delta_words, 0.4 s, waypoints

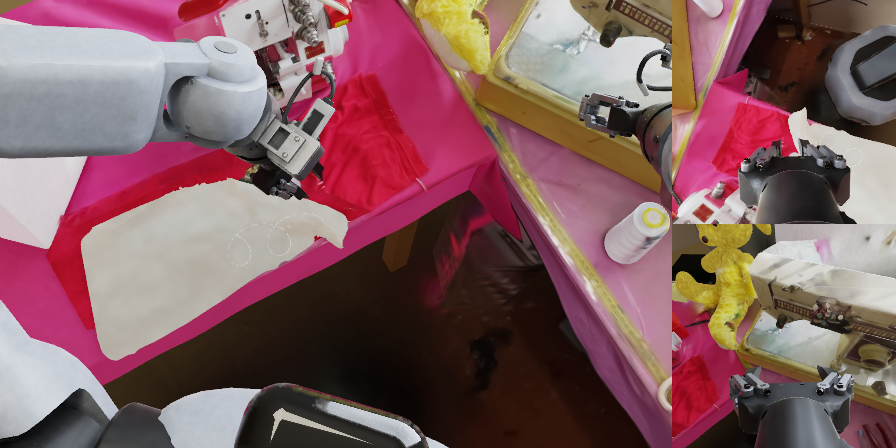R 334 877 441, 7 81 58, 99 2 -15, 90. L -31 1007 397, 28 96 4, -60 21 -77, 27. Camera 1109, 0 95 32, 100 0 0

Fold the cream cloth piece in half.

L right 23 down 53 near 9 cw 16 tipleft 14 close 1
